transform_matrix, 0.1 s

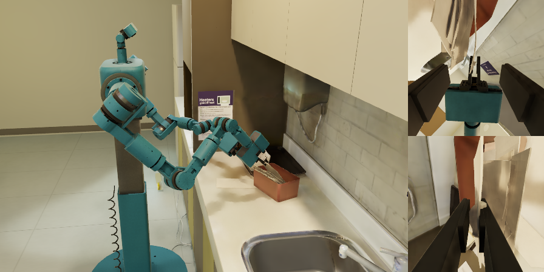R 627 -233 176, 61 32 -73, -67 -27 -69, 9. L 577 -129 187, 53 -82 -22, 71 28 65, 54. Camera 125 -1769 884, 13 93 -34, 99 -14 0
right matrix: 0.418 -0.675 0.608 0.627 -0.907 -0.274 0.320 -0.233 -0.049 -0.685 -0.727 0.176; gripper: 0.009
left matrix: 0.471 0.708 0.527 0.577 0.495 0.282 -0.822 -0.129 -0.730 0.647 -0.218 0.187; gripper: 0.054

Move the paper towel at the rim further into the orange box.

right matrix: 0.419 -0.675 0.608 0.625 -0.907 -0.276 0.319 -0.234 -0.048 -0.685 -0.727 0.174; gripper: 0.002
left matrix: 0.471 0.708 0.526 0.577 0.495 0.282 -0.822 -0.130 -0.730 0.648 -0.218 0.187
